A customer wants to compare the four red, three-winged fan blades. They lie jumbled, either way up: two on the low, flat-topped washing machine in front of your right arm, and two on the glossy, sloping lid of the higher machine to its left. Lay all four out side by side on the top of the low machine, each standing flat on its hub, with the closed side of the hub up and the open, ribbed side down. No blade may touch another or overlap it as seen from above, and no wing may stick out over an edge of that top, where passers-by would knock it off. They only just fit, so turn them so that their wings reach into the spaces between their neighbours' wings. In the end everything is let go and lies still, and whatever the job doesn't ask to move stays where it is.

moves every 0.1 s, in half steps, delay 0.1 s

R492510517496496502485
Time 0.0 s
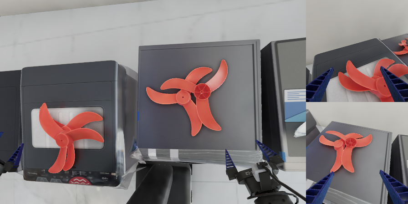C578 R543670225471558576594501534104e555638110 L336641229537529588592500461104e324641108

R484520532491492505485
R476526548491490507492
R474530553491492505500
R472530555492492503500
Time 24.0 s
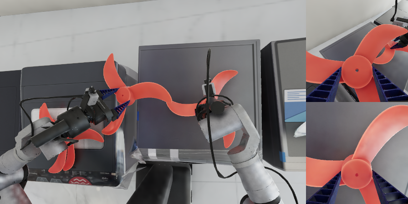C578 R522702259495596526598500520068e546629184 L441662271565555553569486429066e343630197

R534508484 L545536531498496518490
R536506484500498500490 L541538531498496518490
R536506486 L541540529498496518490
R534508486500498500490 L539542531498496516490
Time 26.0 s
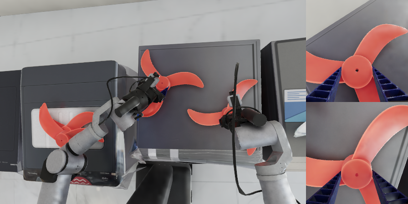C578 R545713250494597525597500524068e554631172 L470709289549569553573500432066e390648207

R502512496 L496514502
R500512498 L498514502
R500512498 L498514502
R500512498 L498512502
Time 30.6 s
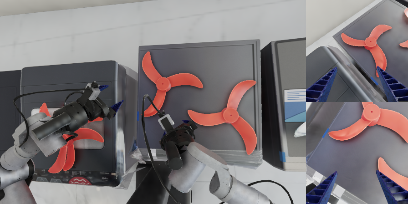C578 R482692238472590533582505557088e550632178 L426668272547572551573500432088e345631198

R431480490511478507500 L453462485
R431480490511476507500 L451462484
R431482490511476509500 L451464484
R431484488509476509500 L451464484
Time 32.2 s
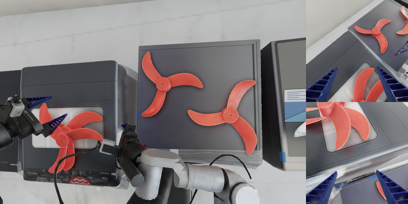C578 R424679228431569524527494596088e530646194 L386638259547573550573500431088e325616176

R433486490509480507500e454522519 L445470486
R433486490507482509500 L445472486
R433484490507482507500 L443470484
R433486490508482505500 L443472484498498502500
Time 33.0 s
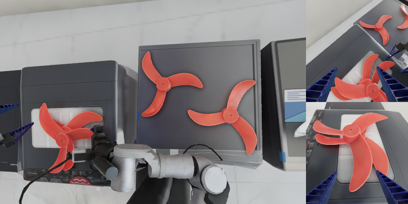C578 R396673223421560511502484599088e510649202 L363627251546574549573500431088e322610167

R433488490 L443476484
R433488490e433498508 L442476483
R435490491e433496507 L444476482
R462492496 L467482490
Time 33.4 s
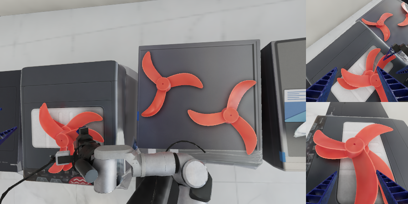C578 R382671221420559510500483599088e497648204 L351622248546574549573500431088e321608165

R468494496 L473486493
R460494497 L467490488e503484492
R458494493 L467490490e503484490
R476496499 L476492495
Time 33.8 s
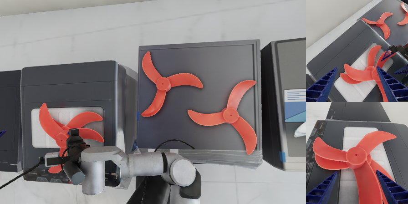C578 R374670220420559510500483599088e489646205 L345619246546574549573500431088e321607164

R480498498e489476505 L483494494
R480498500e489474507 L483496494
R484500502 L482498496
R486500498 L486498496
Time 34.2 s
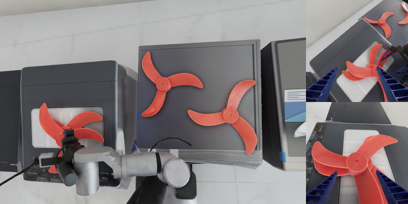C578 R369669219420559511500483599088e486643205 L341618244546574550573500432088e322605164

R486500498 L490498497
R488500501e496478504 L492498497
R490498499e497474506 L492498497e503488494
R494500503 L492498497e503488494
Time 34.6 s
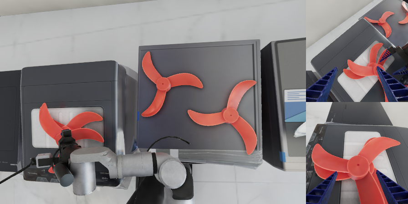C578 R366669218420559510500483599088e484641206 L339618244546574549573500432088e322605164

R492500503 L486498496
R492500499 L492500497
R496498500 L496500498
Re504486502
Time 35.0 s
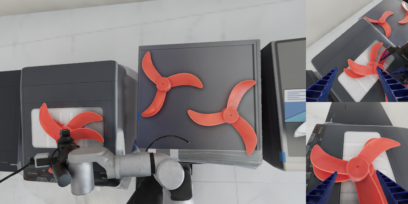C578 R365669219420559510501483599088e483640206 L338617243546574550573500432088e322604163

Re504486502
R502500504
hold
hold
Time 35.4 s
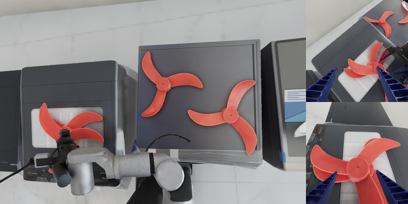C578 R365669219420559511500483599088e483638206 L337617243546574550573500432088e322604163

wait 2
R491512505
R485522510498502500500
R479530508
R479534506
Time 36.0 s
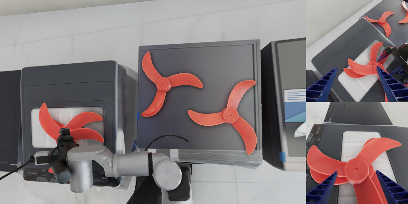C578 R363672220420559511501484599088e481639206 L337617243546574550573500432088e322604163

R483532504e490496499
R485526504e492490501
R491518505
R492514501
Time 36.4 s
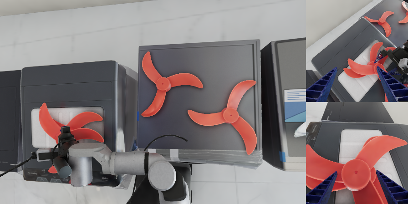C578 R359678221420559511502484599088e479639205 L337617243546574550573500432088e322604163

R494506499500500500460
R498504500500500500460e502492502
R500502498500500500460e502492502
R502502502500500500460
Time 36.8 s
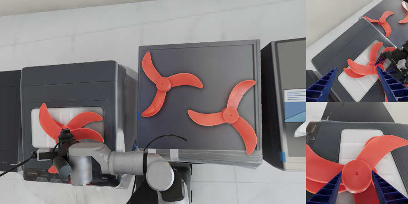C578 R358679221420559511502484599065e478639205 L337617243546574550573500432088e322604163

R502502502500500500460
R502502502500500500460
R502490502
R502478502
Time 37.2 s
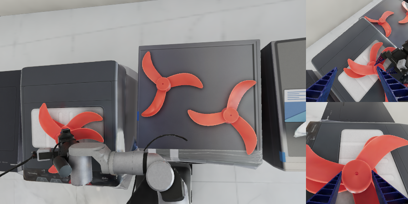C578 R358679221420559511501484599065e478638205 L337617243546574550573500432088e322604163

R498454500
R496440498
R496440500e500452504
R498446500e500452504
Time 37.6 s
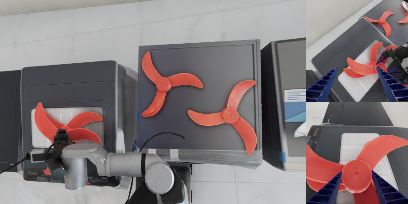C578 R359671221420559510501485599065e478634206 L337617243546574550573500432088e322604163

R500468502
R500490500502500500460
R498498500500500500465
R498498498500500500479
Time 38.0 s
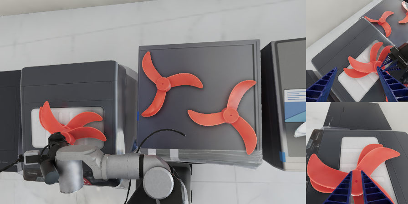C578 R359665222420559511502484599013e478629206 L337617243546574550573500432088e322604163

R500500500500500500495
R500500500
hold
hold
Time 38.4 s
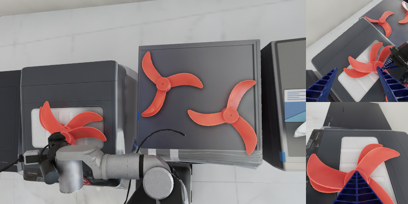C578 R359665222420559511502484599000e478629206 L337617243546574550573500432088e322604163

R500500500498502500540
R500500500498502500540
R500500500500500500540
R500500500500500500540
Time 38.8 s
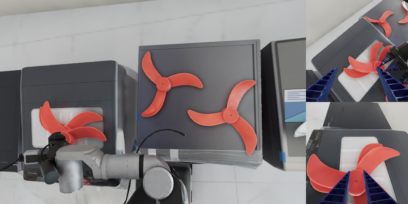C578 R359665222420559511502485599037e478629206 L337617243546574550573500432088e322604163

R500500500500500500540
R500500500500500500529
R500500500500500500513
hold
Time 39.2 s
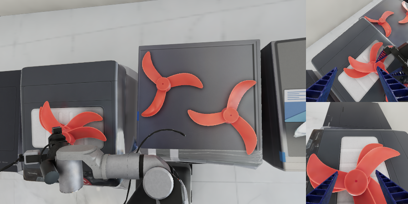C578 R359666222420559511502484599087e478629206 L337617243546574550573500432088e322604163

hold
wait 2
R514506500
R530514499498500504500
R536530500
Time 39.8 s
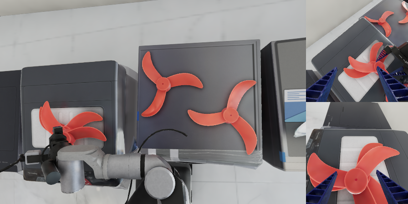C578 R361666222420559511502485599088e480629206 L337617243546574550573500432088e322604163

R534542500496500504500
R508542499
R487542505
R478534502
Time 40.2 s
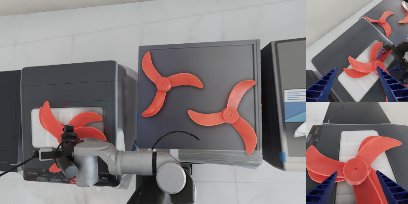C578 R364673222419557510503487599088e485635207 L337617243546574550573500432088e322604163

R484530502
R488522501e488498499
R490516501e490492499
R496508502502500498460
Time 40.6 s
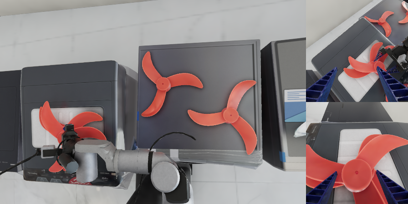C578 R361679223418557510503487599088e482636206 L337617243546574550573500432088e322604163

R498502498502500498460
R498500496500500500460
R498500496500498500460
R498500496500498500460
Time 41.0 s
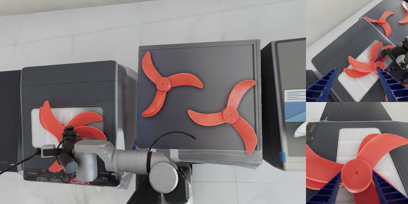C578 R361679223419558511503486599066e482635206 L337617243546574549573500432088e322604163

R498500498500500500460
R498488498
R498476498
R498454500
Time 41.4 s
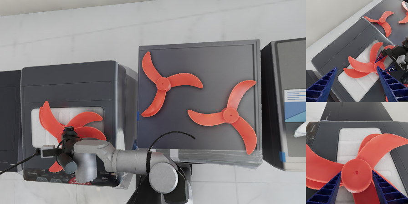C578 R361678223419558510503486599066e482635206 L337617243546574549573500432088e322604163

R500444502
R500442504
R500448502
R502468504
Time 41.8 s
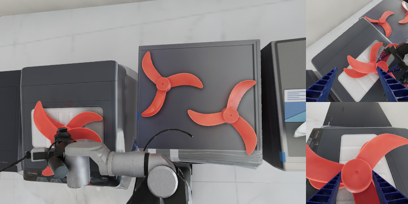C578 R361668223419558510503487599066e481630207 L337617243546574549573500432088e322604163

R500488504
hold
hold
hold
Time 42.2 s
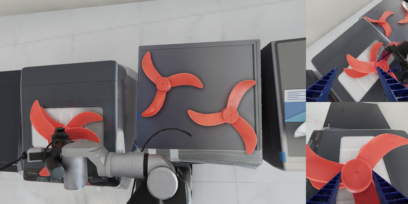C578 R361666223419558510503486599066e482628207 L337617243546574549573500432088e322604163

hold
R517494508495506506490 L500502500500498504500
R532488516493512511490 L500504498497494506500
R549494528492514513490 L502506498497494508500
R557500527495512511490 L502506498499494508500
R563506529495512509490 L504506498499494508500
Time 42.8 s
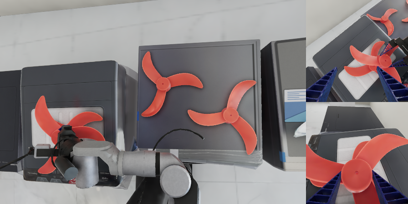C578 R368664227416552515512491599066e491631208 L337618243541576550576502435088e322603161

R559506527495512509490 L502508496497492508500
R561508529495512508490 L505514494497492510500
R561508529497510508490 L507518493499492512500
R561508531497512506490e556532484 L509520491497492510500
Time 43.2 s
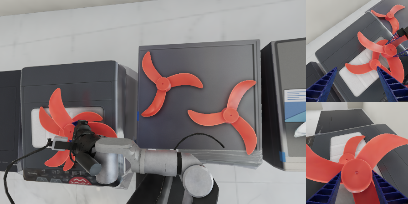C578 R380665233415548520520495598066e503634207 L338619242535578551579505439088e321602158

R561510529497512506490e552532482 L507520491497490510500
R559508529497512508490 L509520491497490510500
R561510531497512506490 L509520489497492510500
R561512529497512506490 L509522491497494510500
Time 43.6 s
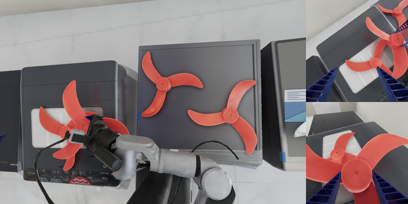C578 R394667240415544527529498596066e516640203 L340623240525582552583510445088e321599152

R561512529497512506490 L507522491497492508500
R561512529498512504490 L509524491497492508500
R561512529498512504490 L509524489497494508500
R559512529500512504490e539522472 L509524489499494506500
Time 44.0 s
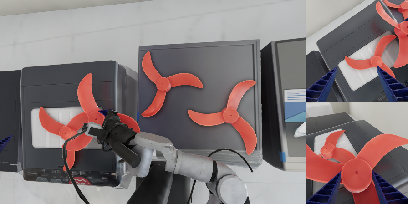C578 R406669247416542534538500593066e525642198 L341628238517584552585513450088e321597148

R561514529500512504490e536522470 L509522489499494506500
R561514529498514504490 L509524489497494506500
R561514531498514502490 L509524491498494504500
R559514529500512502490 L509522491498494504500
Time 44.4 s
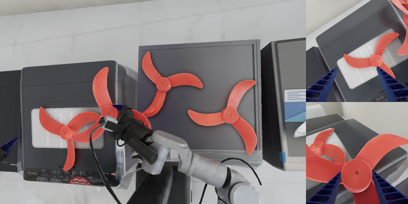C578 R419672253419540542546502589067e533644192 L343632236512585552587516454088e322596144

R563514531500512504490 L509522491498496504500
R563516531498514502490 L509524491500496504500
R563516531498516502490 L507524489500494504500
R561514531498514502490e521514472 L509524489
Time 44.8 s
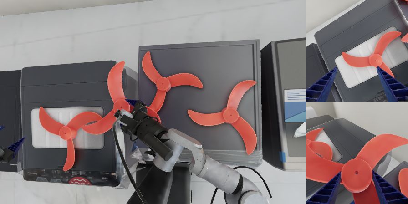C578 R432675259422539549554503584067e540644187 L344636235508585552589517458088e322594142

R563516531498514502490e519514474 L509524491498498502500
R563516531498516502490 L509524491498496502500
R563518531498514500490 L509522491500496502500
R563516531500514500490 L509524489500496502500
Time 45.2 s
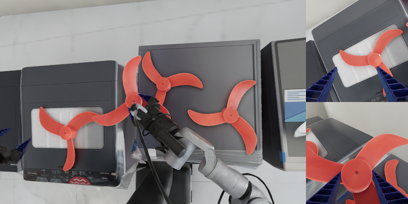C578 R444678265427539556562505578067e544646182 L346641233506586551590518460088e323593140

R565516533500516500490 L509524489
R563518531498516500490 L509524491500498500500
R563518531498516500490 L507524491500496500500
R563518531498516500490 L509524491
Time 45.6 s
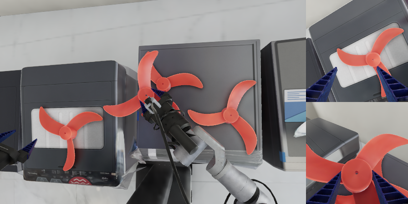C578 R457681272433540563570506571067e547645179 L348645231504586551591518462088e324592137

R565518531498516500490 L509524491500498500500
R565518531498516500490e506514487 L509524491
R563520529496516498490e504516486 L509524491500496500500
R561520529496516500490 L509524491
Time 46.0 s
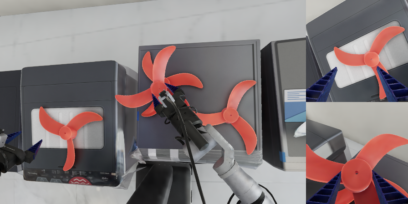C578 R470685279441541570578506562067e548646176 L349650230503585552592518465088e324592135

R561518531498518500490 L509524489500498498500
R563520529496518498490 L509524491
R559520529496516498490 L509524491500498498500
R561520531496518498490 L509524491
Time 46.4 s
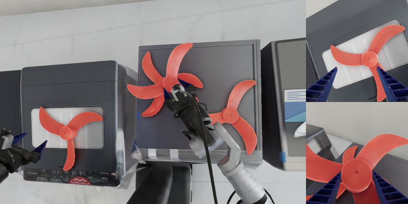C578 R482688285451544575585506552067e548648175 L351654228503585552593517467088e325591133

R561520529496518498490 L509526491500500496500
R559522527496518498490 L509526491
R561524529496518498490 L509524491502498496500
R559524529494518497490 L511522491
